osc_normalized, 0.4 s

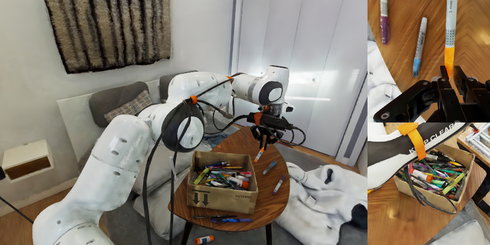R 715 -209 96, -3 0 -100, 3 100 0, 10. Camera -60 -333 586, 73 52 -45, 57 -82 -3

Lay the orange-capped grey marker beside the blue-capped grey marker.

[-0.001, 0.001, -0.209, -0.002, 0.000, -0.004, 0.99]
